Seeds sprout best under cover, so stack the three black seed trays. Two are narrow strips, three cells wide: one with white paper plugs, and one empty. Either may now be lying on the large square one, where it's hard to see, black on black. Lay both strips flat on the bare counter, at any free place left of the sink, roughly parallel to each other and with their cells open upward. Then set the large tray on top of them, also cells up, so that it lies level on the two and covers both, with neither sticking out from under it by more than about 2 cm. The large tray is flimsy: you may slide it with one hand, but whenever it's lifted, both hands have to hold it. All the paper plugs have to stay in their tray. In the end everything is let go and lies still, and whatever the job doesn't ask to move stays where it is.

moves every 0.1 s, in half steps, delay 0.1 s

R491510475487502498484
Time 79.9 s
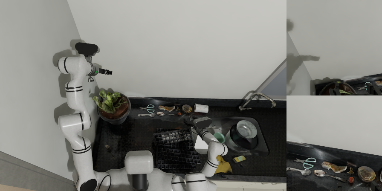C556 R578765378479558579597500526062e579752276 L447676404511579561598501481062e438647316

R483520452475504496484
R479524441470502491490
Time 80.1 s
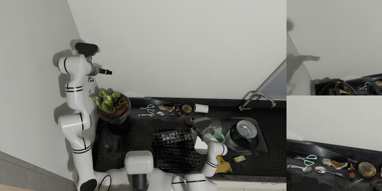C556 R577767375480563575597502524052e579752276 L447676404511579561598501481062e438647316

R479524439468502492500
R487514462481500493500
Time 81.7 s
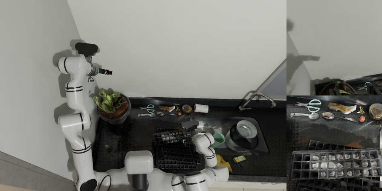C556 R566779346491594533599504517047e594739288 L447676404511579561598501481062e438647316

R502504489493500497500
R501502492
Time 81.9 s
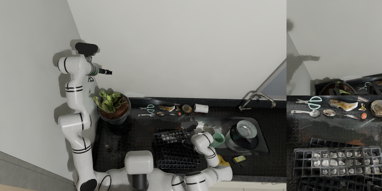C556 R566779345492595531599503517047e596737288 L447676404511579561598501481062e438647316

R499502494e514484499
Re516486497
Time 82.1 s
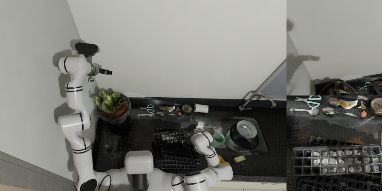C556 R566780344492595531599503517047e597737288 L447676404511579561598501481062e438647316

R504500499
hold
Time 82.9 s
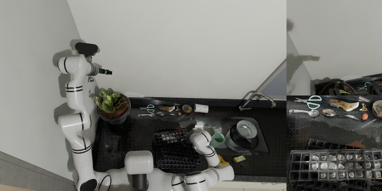C556 R566785350492594533598502518047e596738287 L447676404511579561598501481062e438647316

R495550550505500503500e488514492
R498548543505500503500
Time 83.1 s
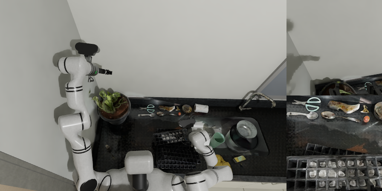C556 R566790356491593535598503518047e595739286 L447676404511579561598501481062e438647316

R496548535505500503500
R497546517
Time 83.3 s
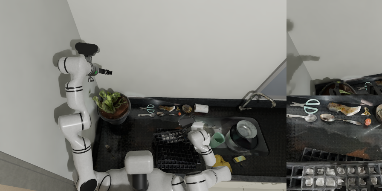C556 R566795360490592537598503519047e594741285 L447676404511579561598501481062e438647316

R497544505
R500530488
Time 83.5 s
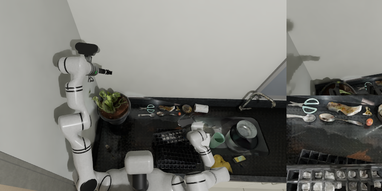C556 R565799360490592537598504518047e593742283 L447676404511579561598501481062e438647316

R502516477
R502510487
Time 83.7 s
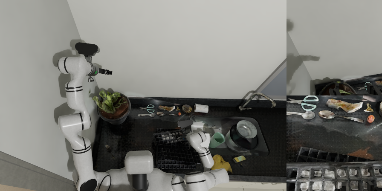C556 R566801358490592537598504518047e592743281 L447676404511579561598501481062e438647316

R500510498
R498506502500500500466
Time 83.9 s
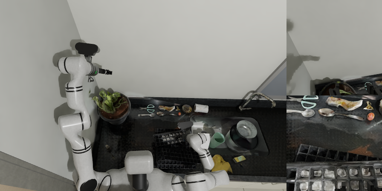C556 R566802358490592537598504518047e592743280 L447676404511579561598501481062e438647316

R498504500500500500466
R500502500500500500478
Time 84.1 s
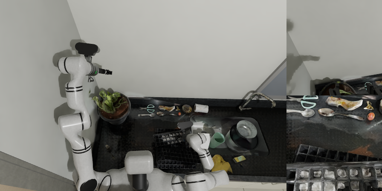C556 R565802358490592537598504518032e592744280 L447676404511579561598501481062e438647316

R500500500500500500482
R500500500500500500482
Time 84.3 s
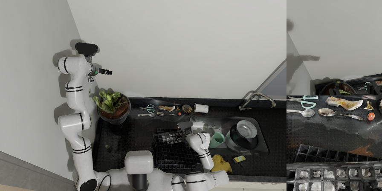C556 R565802358490592537598504518032e592744280 L447676404511579561598501481062e438647316

R500502500500500500482
R500476500
R500452500
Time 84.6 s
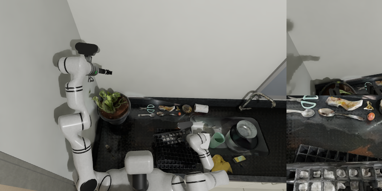C556 R565802358490592537598504518032e592743281 L447676404511579561598501481062e438647316

R501428506
R501420504
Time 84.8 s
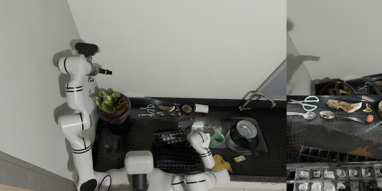C556 R565794358489593536598505517032e594741284 L447676404511579561598501481062e438647316

R501448504
R501482504
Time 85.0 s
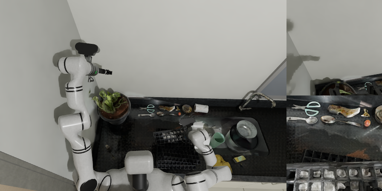C556 R565789358489592537598504518032e595739286 L447676404511579561598501481062e438647316

hold
hold
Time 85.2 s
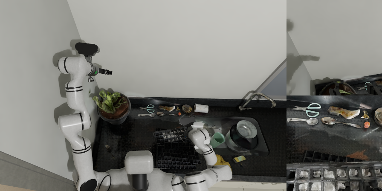C556 R565788358490592537598504518032e595738287 L447676404511579561598501481062e438647316

hold
R471502507500488500490
R441506511500476502490
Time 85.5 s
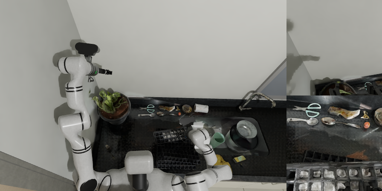C556 R564788358489593536598503521032e595738288 L447676404511579561598501481062e438647316

R453504508502482502490
R453504508502484502490
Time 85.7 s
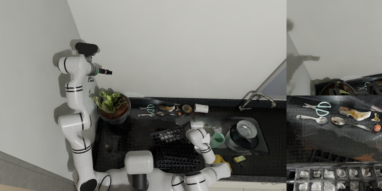C556 R558789359485592536596504528032e594739290 L447676404511579561598501481062e438647316

R439506511502478500490
R425506511502474502490
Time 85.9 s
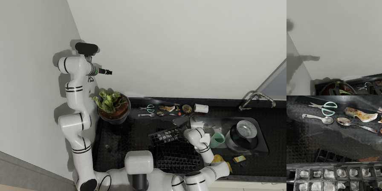C556 R552790360483592535593504536032e592739292 L447676404511579561598501481062e438647316

R427508511502474502490
R427508511500474500490
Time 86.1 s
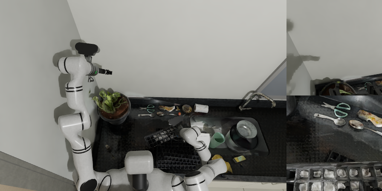C556 R545791361480592534590504544032e590739295 L447676404511579561598501481062e438647316

R431506510500474500490
R428506509502472502490
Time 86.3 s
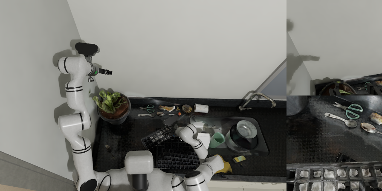C556 R538791362477592531585503553032e587739298 L447676404511579561598501481062e438647316

R426508505502472502490
R436506503500476502490
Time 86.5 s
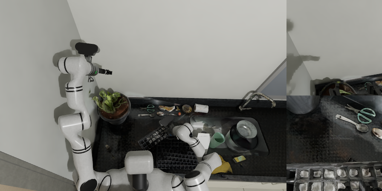C556 R533792362475592530581503559032e585739300 L447676404511579561598501481062e438647316

R436504503500474502490
R429506503502470502490
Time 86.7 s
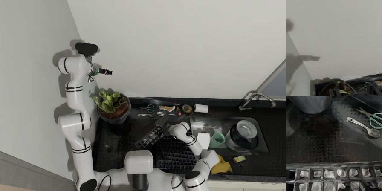C556 R526793363471592527573503568032e582739304 L447676404511579561598501481062e438647316

R439504501502476502490
R441506498500474502490
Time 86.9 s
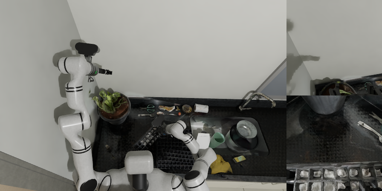C556 R520794363469591525568503574032e580738306 L447676404511579561598501481062e438647316

R433508498500468500490
R447504497500478502490
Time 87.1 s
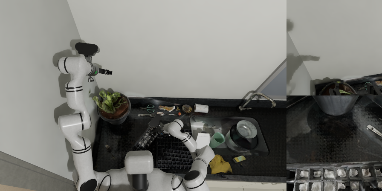C556 R513795362466592521557503582032e577738309 L447676404511579561598501481062e438647316

R447504497502476502490
R438508493502468500490
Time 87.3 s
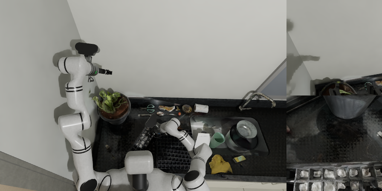C556 R509795362464591520553502585032e575737311 L447676404511579561598501481062e438647316

R448502493500478502490
R450502493500478502490
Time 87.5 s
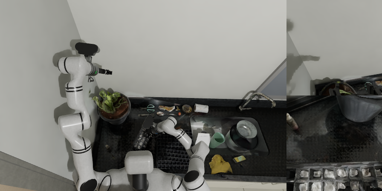C556 R502796361462591516542502591032e571736313 L447676404511579561598501481062e438647316

R439508491500468500490
R448504491500478502490
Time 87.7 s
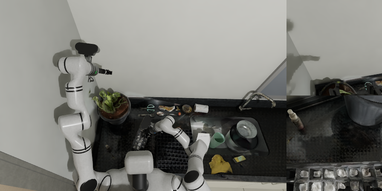C556 R497797361461591511532502595032e568735315 L447676404511579561598501481062e438647316

R448504491500482502490
R439508489500474500490
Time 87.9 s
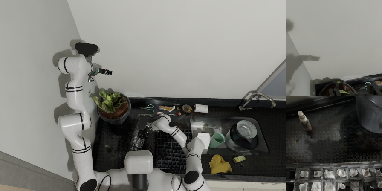C556 R493798360460591509526502596032e564734317 L447676404511579561598501481062e438647316

R434504485500474500490
R437510487502474500490
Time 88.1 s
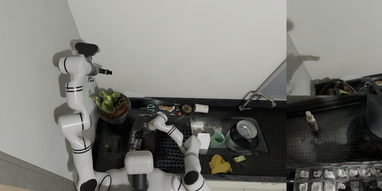C556 R486798359459591505517501599032e560732319 L447676404511579561598501481062e438647316

R432518486502470502490
R447514487500478502490
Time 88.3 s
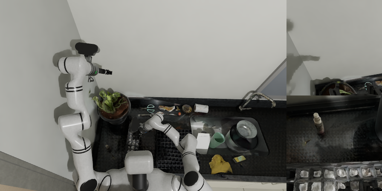C556 R480800358459591502505500600032e555731320 L447676404511579561598501481062e438647316

R470530491498492500490
R485550497e486502499
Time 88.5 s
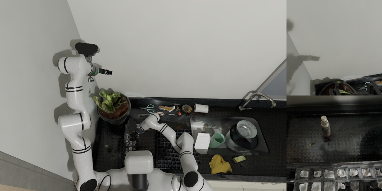C556 R477802357458591500502500600032e552730321 L447676404511579561598501481062e438647316

R491554496e493504497
R494542499
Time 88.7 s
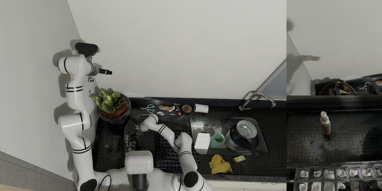C556 R476808357459591500502501600032e550731321 L447676404511579561598501481062e438647316

R496526499
R497516496
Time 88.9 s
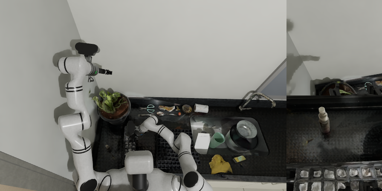C556 R476811357459591500502501600032e550731320 L447676404511579561598501481062e438647316

R500508498500500500515
R500504498500500500515
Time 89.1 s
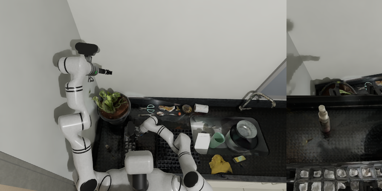C556 R476812357459591500502501600033e549732320 L447676404511579561598501481062e438647316

R498502498500500500512
hold
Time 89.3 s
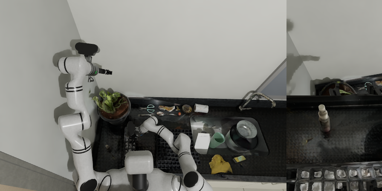C556 R476812357459591500502501600045e549732320 L447676404511579561598501481062e438647316

hold
hold
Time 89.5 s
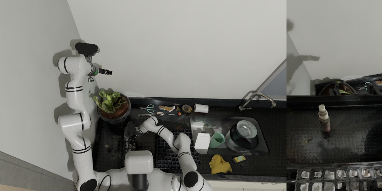C556 R476812357459591500502501600046e549732320 L447676404511579561598501481062e438647316

hold
R502490500
R504480501
R504470501e521480515
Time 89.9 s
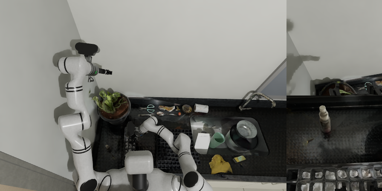C556 R476811356459591500502501600046e550731320 L447676404511579561598501481062e438647316

R502464502e521476517
R501446506
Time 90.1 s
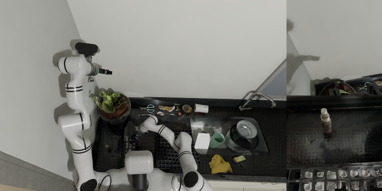C556 R476807356459591500502501600046e552729322 L447676404511579561598501481062e438647316

R503434506
R501456504
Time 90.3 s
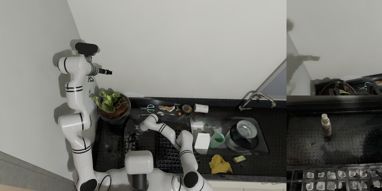C556 R476801356459591499502502600046e553727323 L447676404511579561598501481062e438647316

R503486504
hold
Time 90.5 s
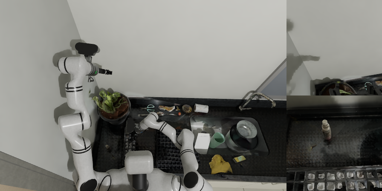C556 R476799357459591500502501600046e553725324 L447676404511579561598501481062e438647316

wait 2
R526482495500488500500
R547466492502476500500
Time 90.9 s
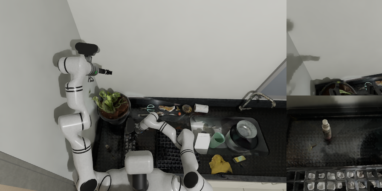C556 R477798356459591499500501600046e554725324 L447676404511579561598501481062e438647316

R562462497502472500500
R566466494500470500500
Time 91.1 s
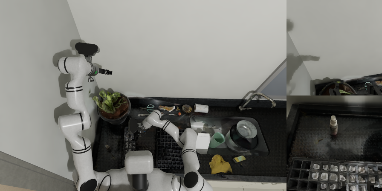C556 R483794355459591494486500599046e559723325 L447676404511579561598501481062e438647316

R546476498500482500500
R548482495500480500500
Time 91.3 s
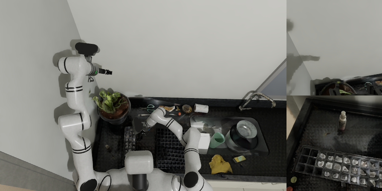C556 R489791354460591491478500598046e562721326 L447676404511579561598501481062e438647316

R559482489500470500500
R550488497500482498500
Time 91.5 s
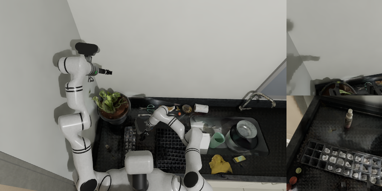C556 R495790353461591487466499594046e564720326 L447676404511579561598501481062e438647316

R548490495500482498500
R559488489502470500500
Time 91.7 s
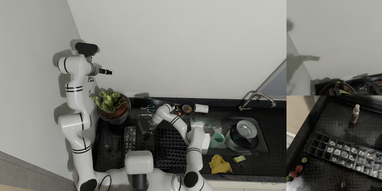C556 R499789352463591484460499591046e566718326 L447676404511579561598501481062e438647316

R548490495500482500500
R550490495500482500500
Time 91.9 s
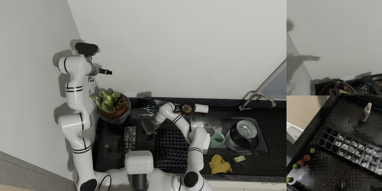C556 R505788351465592482452499588046e568717326 L447676404511579561598501481062e438647316

R561488491500470500500
R548492495500482498500
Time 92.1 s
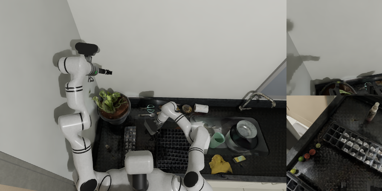C556 R511787350467592478442499581046e570716326 L447676404511579561598501481062e438647316

R544490496500482500500
R559488489502470502500
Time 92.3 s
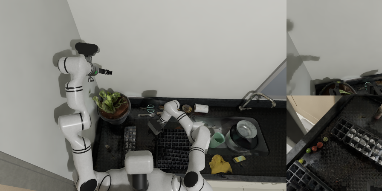C556 R515786349468592476436498577046e571714326 L447676404511579561598501481062e438647316

R548492495500482498500
R546492494500480498500
